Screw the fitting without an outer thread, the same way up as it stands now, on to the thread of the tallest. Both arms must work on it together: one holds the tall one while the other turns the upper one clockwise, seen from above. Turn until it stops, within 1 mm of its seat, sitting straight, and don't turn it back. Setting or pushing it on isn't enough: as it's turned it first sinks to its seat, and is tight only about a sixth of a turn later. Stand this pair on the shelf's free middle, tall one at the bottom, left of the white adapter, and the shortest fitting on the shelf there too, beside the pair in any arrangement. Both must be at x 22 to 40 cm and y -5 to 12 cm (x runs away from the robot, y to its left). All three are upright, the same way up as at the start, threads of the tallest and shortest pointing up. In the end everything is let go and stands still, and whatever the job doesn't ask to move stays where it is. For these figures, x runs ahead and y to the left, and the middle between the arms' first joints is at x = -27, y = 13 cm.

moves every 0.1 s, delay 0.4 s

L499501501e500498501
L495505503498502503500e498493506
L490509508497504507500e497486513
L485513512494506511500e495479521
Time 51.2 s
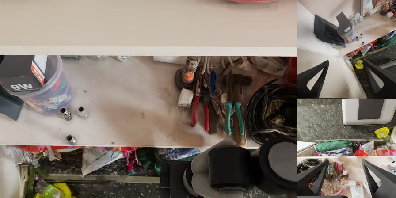C563 R519635264503600498400504504089e575569205 L405595261500563578586540467089e378548148

L483517516493508513500e495474529
L482519520492511516500e495472536
L483525522489514518500e497471543
L485531524487517519500e499471551
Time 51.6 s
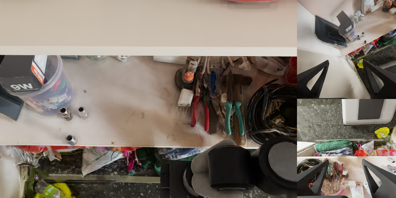C563 R519635264503600498400504504089e575569205 L400597265497565576579548462089e377542154

L489528530488520521500e503472558
L496524536488524523500e506475564
L503534535485526522500e509482569
L508542533483527522500e513489572
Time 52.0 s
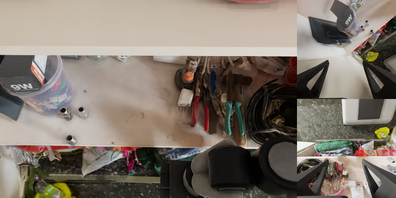C563 R519635264503600498400504504089e575569205 L392606275493573568556559442089e377532171

L515544533483529522500e518497573
L525546532483531522500e522504572
L531549530483531521500e526511569
L537550527484531520500e530517565
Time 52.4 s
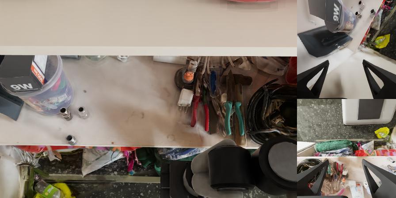C563 R519635264503600498400504504089e575569205 L391616289490580559517560422089e380526193

L542549523485530519500e533521559
L546548519486529517500e534525552
L549545516488527516500e534527545
L547541511490525515500e533527537
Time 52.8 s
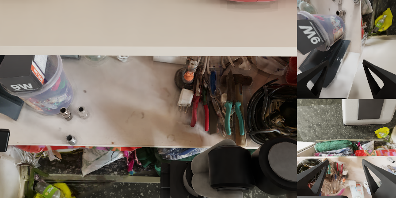C563 R519635264503600498400504504089e575569205 L401632302486587547466540415089e390529219

L546536508492522513500e532525530
L541530506494519510500e528522523
L535524504495515508500e523519517
L526518501497511506500e517514512
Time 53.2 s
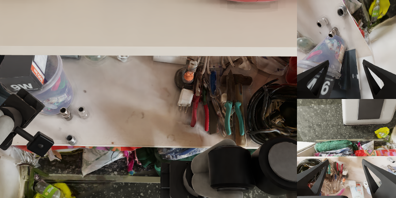C563 R519635264503600498400504504089e575569205 L418648310481590539430515431089e403537236

L516511499498506504500e511509507
L507506498499503502500e505504503
L500503499
L499502500
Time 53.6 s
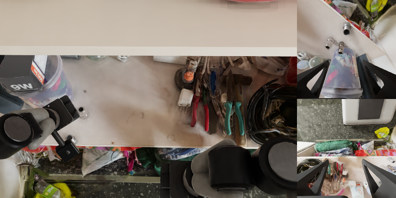C563 R519635264503600498400504504089e575569205 L432657313479590539416503446089e412544244

L500502499
L500502499
L500503499
L501502499
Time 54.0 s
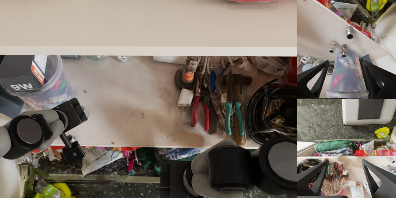C563 R519635264503600498400504504089e575569205 L434658312478590539414502448089e413546245

hold
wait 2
L499501502500502501495
L498502503500504501495
L495504507500509500481
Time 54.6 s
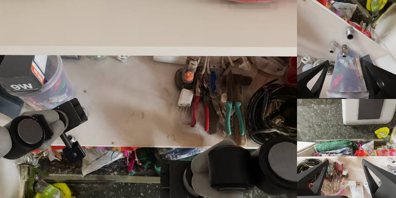C563 R519635264503600498400504504089e575569205 L434659312478590539414501449088e414546245

L493505510500513499484e487509499
L491506513500516500473e485512500
L487508514499515499482
L487510513500512500482
L491511511500509500492
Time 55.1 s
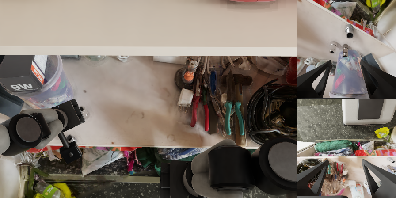C563 R519635264503600498400504504089e575569205 L434660315483589541408500461067e413547245

L497511505499506499494
L501510503499503499500e494512501
L502505502e493508500
L498502500
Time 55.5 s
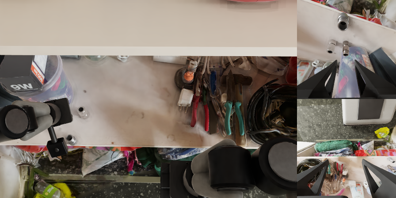C563 R519635264503600498400504504089e575569205 L429663321491589544402500479040e410553246

L493501498
L494501499
L495500499
L496501499
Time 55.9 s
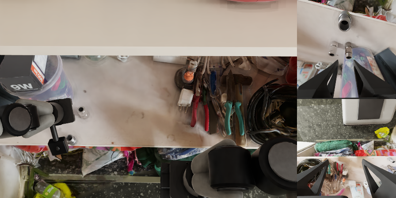C563 R519635264503600498400504504089e575569205 L431665322493590544402501482039e410555247

L496500499
hold
hold
hold
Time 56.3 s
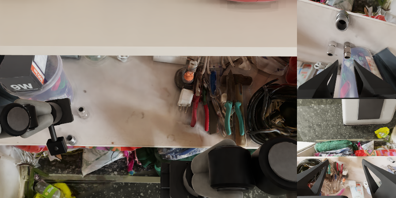C563 R519635264503600498400504504089e575569205 L430665322493590544402501481039e409555247

hold
hold
L500501501
L500503501
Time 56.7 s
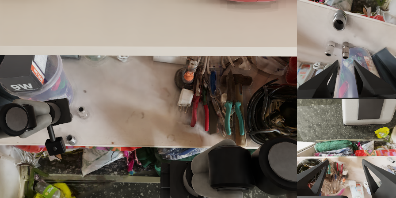C563 R519635264503600498400504504089e575569205 L429665322492590544402501481039e409556247

L501507500
L502509500
L504512501
L506514502
L505515503
L505515504
L506513506
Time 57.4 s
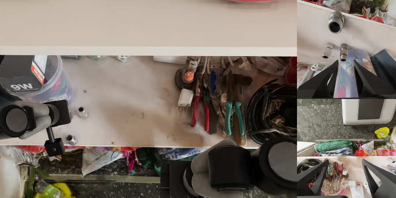C563 R519635264503600498400504504089e575569205 L427669322491590543402499480039e409559247

L506512505
L505511501
L507508500
L507502501
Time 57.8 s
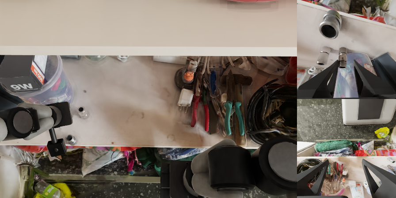C563 R519635264503600498400504504089e575569205 L427673324491589544402500480039e411563248

L507500501
L507500501501501498461
L506500501501501498461
L506500501500501499476
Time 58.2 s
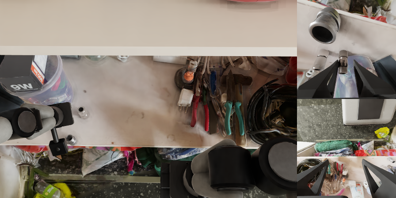C563 R519635264503600498400504504089e575569205 L426676324490590543402499480039e412565249

L504500501500500499477
L505500501500500499477
L502500500
hold
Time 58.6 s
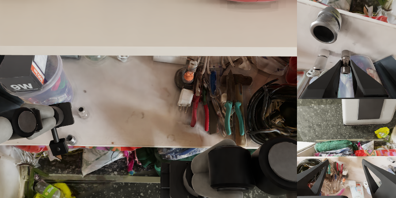C563 R519635264503600498400504504089e575569205 L427676324491590543402499480024e412565249

hold
hold
hold
L500496499
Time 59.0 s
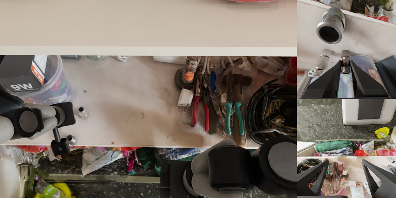C563 R519635264503600498400504504089e575569205 L429676324492590543402501481024e411564249

L499492498
L496482495
L491471495
L491465496
L494465495502498502490
L512473493
L523481492
L537490491e505494501
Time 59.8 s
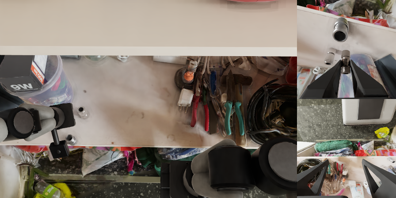C563 R519635264503600498400504504089e575569205 L430667320494591542402502482024e410557247

L547495490e510500504
L554498489
L552500487
L547504489
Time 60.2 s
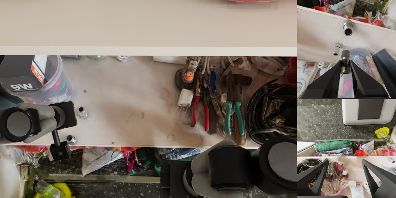C563 R519635264503600498400504504089e575569205 L441661316492590543402501480024e411551246

L543508490
L532518490
L526524491
L515527495
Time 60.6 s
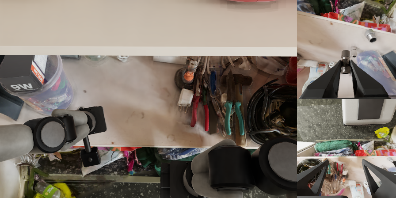C563 R519635264503600498400504504089e575569205 L461661312493589544402501481024e417554249

L510527496
L505522497
L501517498
L499509500
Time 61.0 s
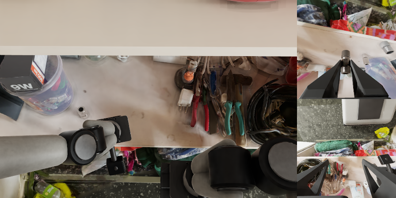C563 R519635264503600498400504504089e575569205 L471669309493590543402502481024e423560251

L498505501
L497502502
L496501502
L496500502
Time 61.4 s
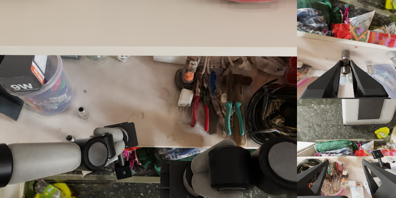C563 R519635264503600498400504504089e575569205 L473676308493590543402502481024e425566251

L496500501
L496500501
L497500501
L498500501
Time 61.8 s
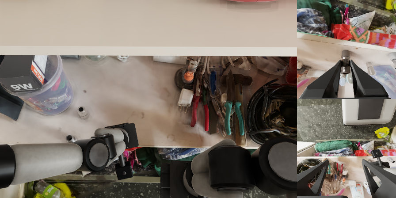C563 R519635264503600498400504504089e575569205 L473676308493590543402501481024e425567252

L498500501
L498500501
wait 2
L499500500500500500522
L499500500500500500522
L500500500500500500520
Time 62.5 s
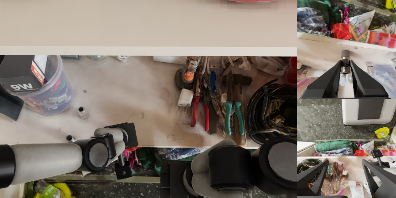C563 R519635264503600498400504504089e575569205 L473676308492590543402501481024e425567252

hold
hold
hold
hold
L501496498
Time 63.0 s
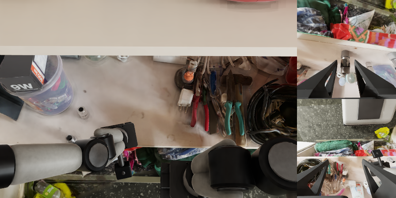C563 R519635264503600498400504504089e575569205 L473676308492590543402501481045e425566251

L501493497
R498502502502500500500 L502486492
R495505503505500500500e499492500 L501479490
R488510506510499501494e500494498 L499474490499499500500
R485512509514498501494 L496472491499497500500
R481515512518498502491 L491478497498492498500
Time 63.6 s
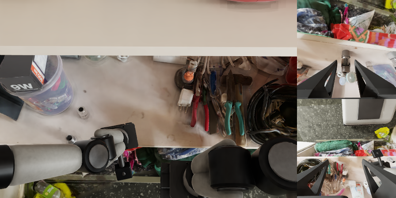C563 R518636265504600499400504504089e575569205 L474673306493590543402501481045e424563251

R478522509518498502495 L489484502497488496500
R478518511519497501492 L483494508495483495500
R478510521522497501494 L478500512494479495500
R474511520522497503491 L478503514494478494505
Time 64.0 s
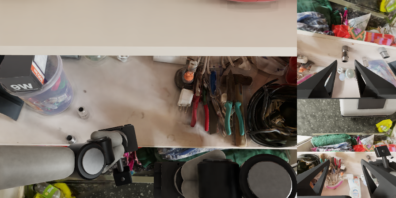C563 R513641269502598517400502504081e574568204 L473665302492591541403502478045e422557250

R472516514521497503494 L476507511493478494505
R472518511520497503491 L476507511493477493500
R472520509518497504494e492535502 L477506513494477493500
R473521509518498504492e489535504 L477507512493478494500
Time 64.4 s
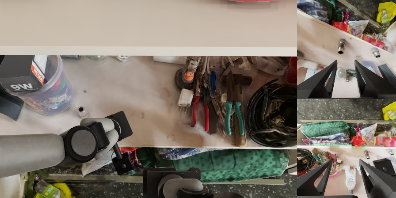C563 R506649274503590545400502501070e573571204 L467662308489594533412506453047e418557250

R476520513520498502495 L477507511493478494500
R474516516521498503492 L478507511493478493505
R472522508518497503494 L478506512493478493505
R473522508515497503493e474508536 L478507512493478493505
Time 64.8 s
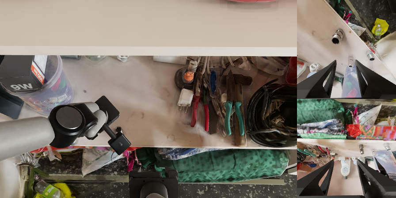C563 R496657278499574567400501497059e570585204 L458664314489597521432508428049e414561250

R473514515515497502500 L479507511493478493500
R475500530514499500500 L482507509494480494500
R472499530510500501500e471512529 L485506508495483495500
R471505518504499502500e475511522 L495505504496489496500
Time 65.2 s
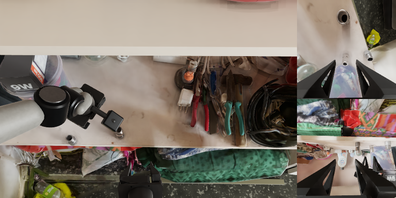C563 R486669281494553585400499493048e561597211 L448665321495599509461506408055e413566251

R476508514 L500504501497493496500
R485503512 L504503499498497497500
R489502508 L504501499
R495504502e491496511 L505501498
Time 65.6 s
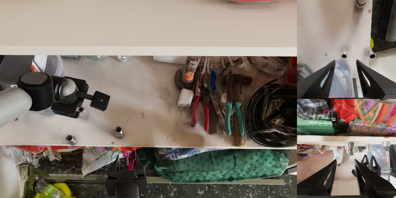C563 R476671290493543590400500492047e552599222 L441666325499600502482502402055e413569252

R499504500e493494509 L505501499
R500498503 L505501499
R500496506 L504501499
R501499503 L503501499
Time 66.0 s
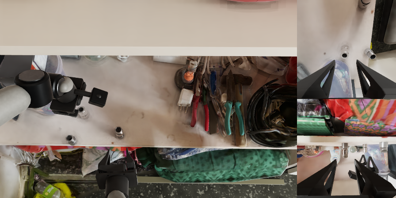C563 R473672293493543590400499492047e548601225 L441667325500600501484501401055e414570252

R501499502
hold
hold
hold
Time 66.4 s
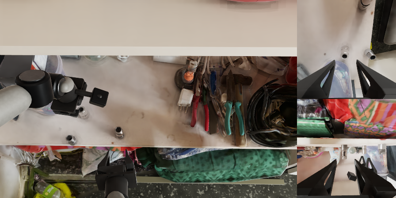C563 R473672293492543590400500492047e547600227 L441667325500600501484501401055e414570252

hold
R500502503 L501501500
R500504505 L501502501
R499508510 L502505501
R498512513e485498513 L502508502
R496515516e481498516 L503512502
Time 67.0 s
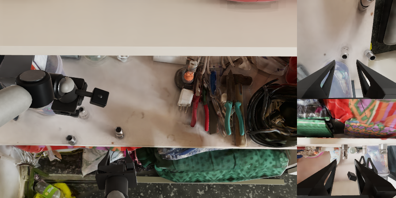C563 R473672294494543590400500493047e546600228 L442667325500600501485501401055e415571252

R493512521 L503515501
R492506523 L502514500
R493508517 L501513500
R494510509e486500508 L500508502
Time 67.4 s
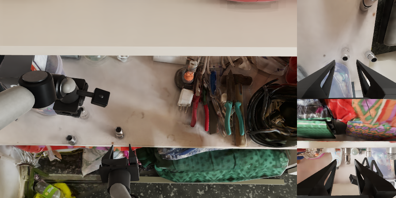C563 R475677299495544590400501494047e543600230 L442670326501600501486501401055e416573252

R495510506e487498508 L501505502
R494502506 L501502503
R495498507 L500500503
R497500502 L500500503501501501460
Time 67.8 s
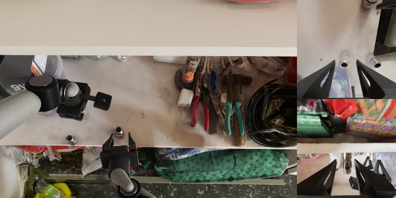C563 R474680308495543590400500495047e537601234 L443675325501600499485499401055e419576253

R498501499 L500500502501501501460
R498501498 L500499501501501500460
R498501498 L500500501501500500475
R498501498 L499499501501500500475
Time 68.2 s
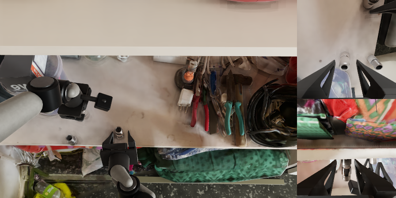C563 R473680310495543590400500494047e535601235 L443676325500600500485500401042e419577253

R498501498 L498500501500500500475
R498501498500499500460
R499501499500499500460
R499501499500500500467
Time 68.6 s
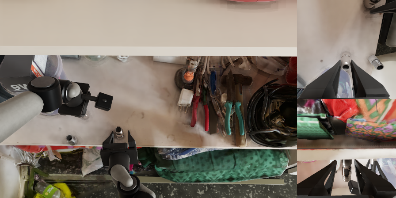C563 R473680310494543590400500494047e535601235 L443675326500600500485501401026e420577253

R500501499500500500474
R500500500500500499474
R500500500500500499474
hold
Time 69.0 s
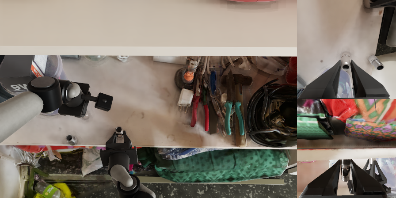C563 R473680310494543590400500493026e535601235 L443676326501600500484500401026e420577253

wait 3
L501496499
L501491499
L506484495500496500490
L510476493500492501490
L519472489501488501490
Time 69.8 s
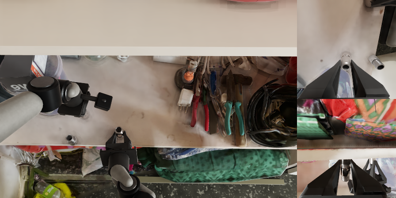C563 R473680310494543590400500493026e535601235 L443676326501600500485501401026e419576253

L525472485501484500490
L529475480501483500490
L529476479501482500490
L529480479501484500490
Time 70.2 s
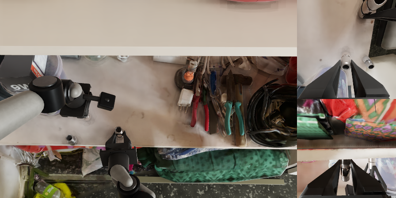C563 R473680310494543590400500493026e535601235 L448669322500600499495499400026e417572252

L529484480500487500490
L527490483500493500490
L526496483500497500490
L518499487
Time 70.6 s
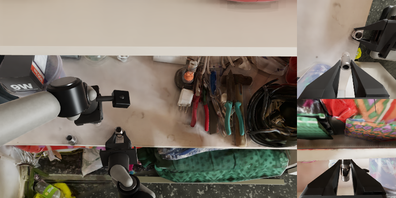C563 R473680310494543590400500493026e535601235 L459660313501600500520500402026e417568252

L512502490
L506501495
L504500497
L503499498
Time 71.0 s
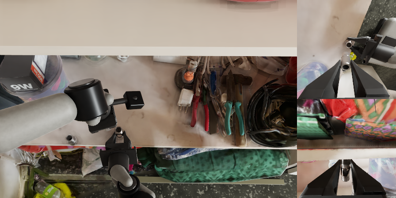C563 R473680310494543590400500493026e535601235 L467657308500600501527501404026e419569253

L503499498
L503499498
L503499498
L502499499
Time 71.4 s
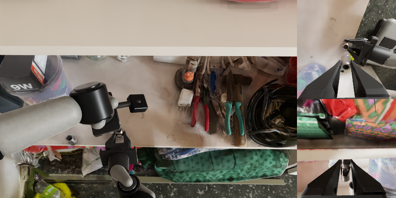C563 R473680310494543590400500493026e535601235 L468658307500600501528501404026e419570253

hold
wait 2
L502500500
L503500501
L506501503
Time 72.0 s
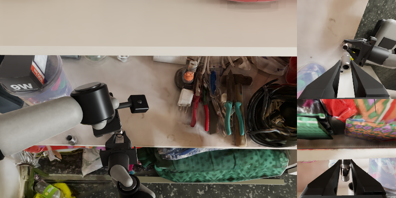C563 R473680310494543590400500493026e535601235 L469657306500600501527500404026e420570253

L508502505
L507503506
L507504503
L505505501
L502505501
L500506501
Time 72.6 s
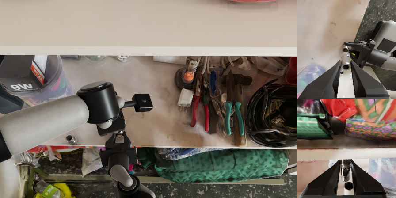C563 R473680310494543590400500493026e535601235 L472658308500600501528501404026e423570254

L499506501
L499507500
L499507500
L499505501
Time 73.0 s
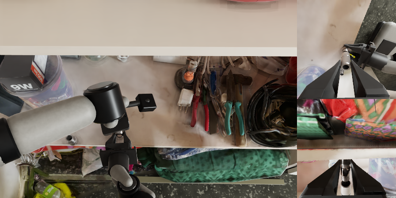C563 R473680310494543590400500493026e535601235 L473659308499600501528501404026e425571254

L499504501
L499504501
L499503500
L498503500
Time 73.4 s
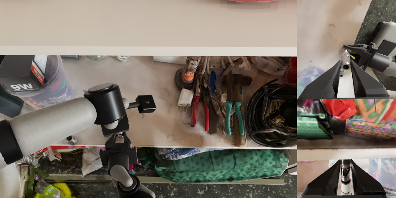C563 R473680310494543590400500493026e535601235 L473661308500600501528501404026e425572254

L499502499
L499502500
L498502500
L499502500
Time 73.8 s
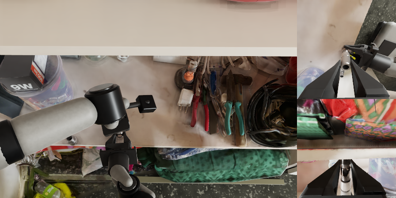C563 R473680310494543590400500493026e535601235 L473661308500600501528501404026e425572254

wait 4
L499500500500520500490
L499501500500541500490
L498500500500549500490
L498498502500549500490
L499499502500549500490
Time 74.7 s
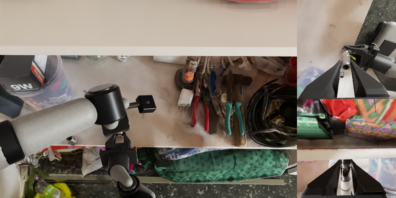C563 R473680310494543590400500493026e535601235 L473663308500600501509501400026e424570253

L500498502501549500490
L501500501501549500490
L500501501500549500490
L502502500500549499490
